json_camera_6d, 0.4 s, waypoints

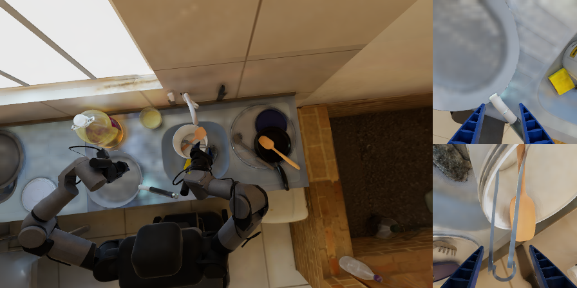R -61 11 1210, 7 -54 84, -79 -54 -29, 56. L -434 136 1127, 6 10 99, 80 -60 1, 40. Camera 1453, 0 -14 -99
{"right": {"position": [-0.061, 0.011, 1.210], "rotation": [-0.612, 0.640, 0.465, -0.788, -0.545, -0.288], "gripper": 0.056}, "left": {"position": [-0.434, 0.136, 1.127], "rotation": [-0.594, -0.796, 0.117, 0.802, -0.598, 0.009], "gripper": 0.040}}

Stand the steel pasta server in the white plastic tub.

{"right": {"position": [-0.060, 0.020, 1.185], "rotation": [-0.612, 0.640, 0.465, -0.788, -0.545, -0.288], "gripper": 0.057}, "left": {"position": [-0.434, 0.136, 1.126], "rotation": [-0.598, -0.793, 0.117, 0.799, -0.601, 0.007], "gripper": 0.040}}
